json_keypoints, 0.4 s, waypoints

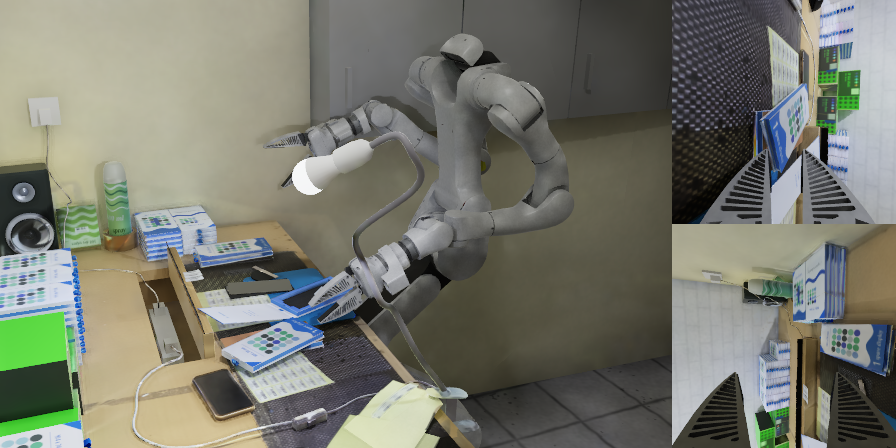R 434 -253 267, 92 0 -38, -38 0 -92, 119. L 480 252 58, 90 8 -42, 42 4 91, 41. Camera 972 1679 820, -33 -88 -34, -94 35 0
{"right": {"points": [322.8, -253.1, 313.4, 460.3, -253.1, 331.4, 406.8, -253.3, 203.1]}, "left": {"points": [371.4, 242.9, 108.9, 492.6, 253.5, 85.8, 466.9, 251.2, 30.6]}}

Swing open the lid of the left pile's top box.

{"right": {"points": [322.8, -253.1, 313.4, 460.2, -253.1, 331.3, 406.9, -253.3, 203.3]}, "left": {"points": [377.3, 243.4, 103.8, 498.9, 254.1, 81.7, 472.5, 251.6, 24.7]}}
